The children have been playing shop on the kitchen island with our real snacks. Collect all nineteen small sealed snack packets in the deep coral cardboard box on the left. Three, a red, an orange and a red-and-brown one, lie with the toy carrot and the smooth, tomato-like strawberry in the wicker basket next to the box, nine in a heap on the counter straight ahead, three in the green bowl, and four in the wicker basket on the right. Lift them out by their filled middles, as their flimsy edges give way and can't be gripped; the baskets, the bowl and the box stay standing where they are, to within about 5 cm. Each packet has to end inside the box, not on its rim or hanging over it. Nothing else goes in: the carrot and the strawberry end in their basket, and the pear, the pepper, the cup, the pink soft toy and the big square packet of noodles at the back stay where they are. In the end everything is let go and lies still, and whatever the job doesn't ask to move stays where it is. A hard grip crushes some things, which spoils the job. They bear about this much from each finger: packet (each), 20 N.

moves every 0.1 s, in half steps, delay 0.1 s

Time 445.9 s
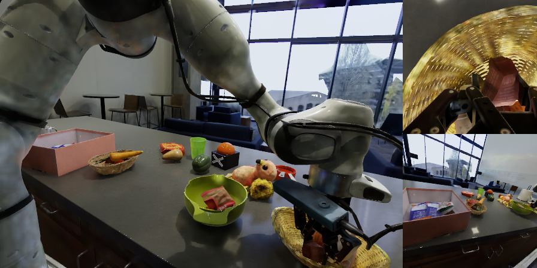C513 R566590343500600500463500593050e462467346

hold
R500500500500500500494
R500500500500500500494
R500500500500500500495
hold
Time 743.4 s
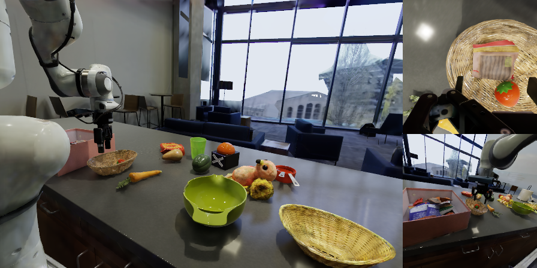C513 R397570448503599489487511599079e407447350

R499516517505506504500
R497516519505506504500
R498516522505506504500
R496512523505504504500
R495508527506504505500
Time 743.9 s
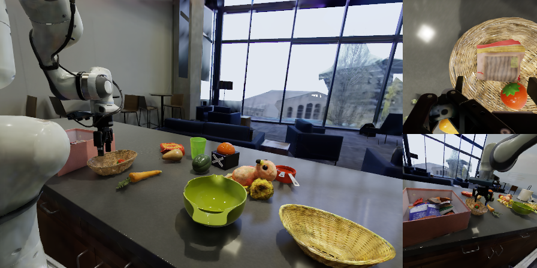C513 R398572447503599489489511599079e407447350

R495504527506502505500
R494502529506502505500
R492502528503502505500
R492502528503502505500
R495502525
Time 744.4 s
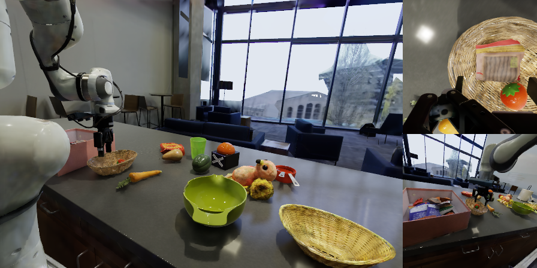C513 R398573448502599490490510599079e407448351

R496500523
R499498517
R498498512
R499498504
hold
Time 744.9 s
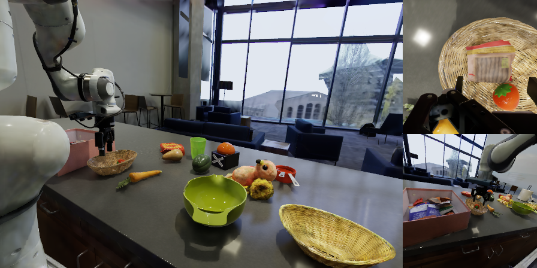C513 R397573451501600491491509599079e407448353

R500498497
R500498494
R500498494
R500498494
R500498494
R500498494
R501498496
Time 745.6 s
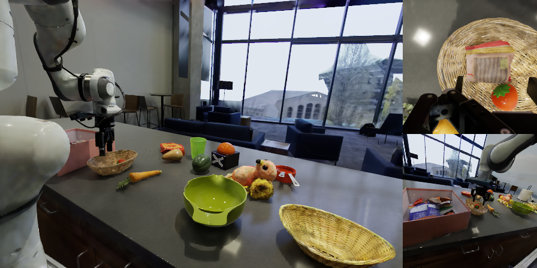C513 R397573451501600491490509599079e406448353

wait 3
R500504500
R500510500503498500500
R499516502
R499522502
R499524502
R499528502
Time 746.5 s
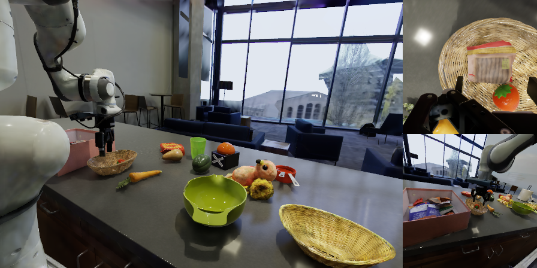C513 R397574450501599490490510599079e406449354

R499530504506496500500
R499532504506496500500
R499534502507496501500
R499534502506496500500
R500534500506496500500
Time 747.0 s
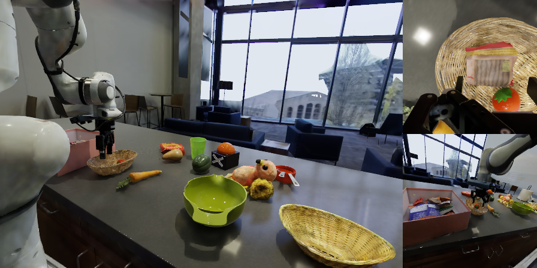C513 R397577450501600491488509599079e406449355

R499534502506496500500
R499534502507496501500
R499532502507496501500
R498532499506498500500
R498532499
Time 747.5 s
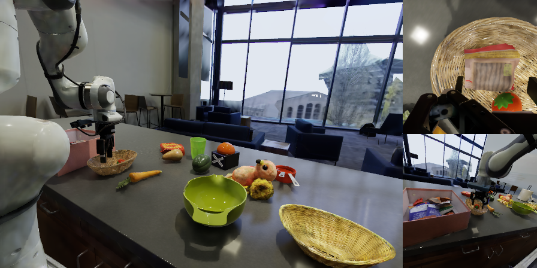C513 R397581450501600492486508599079e406450357

R498532499
R498532499
R498534499
R497534500
R497532500
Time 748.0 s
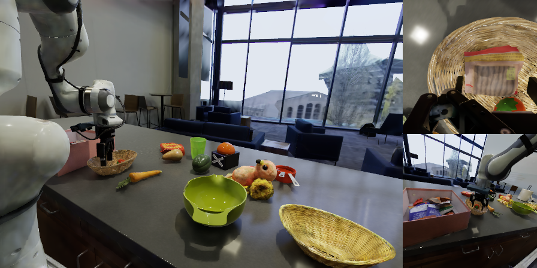C513 R397585450501600492486508599079e406451359

R497532500
R498532499
R498532499
R498532499
R498528499
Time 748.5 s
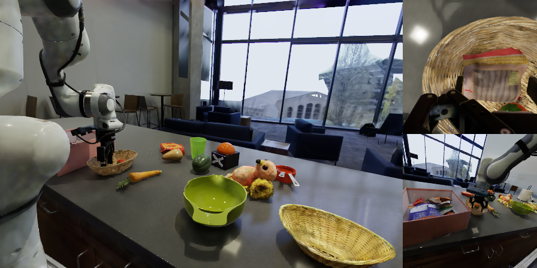C513 R397588450501600492486508599079e405452361

R497522500
R497518500
R497514500
R497512500
R497512500
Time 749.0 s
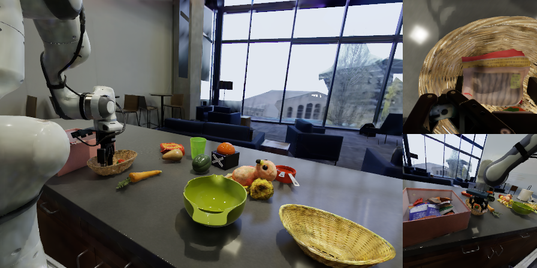C513 R397590450501600492486508599079e405452362

R497512500
R498510499
R500508497
R500504497
hold
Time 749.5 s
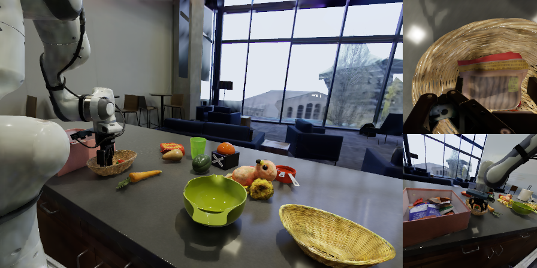C513 R397592450501600494486506599079e405452362

hold
hold
R503498500500500500494
R503498500500500500494
R500498500500500500494
hold
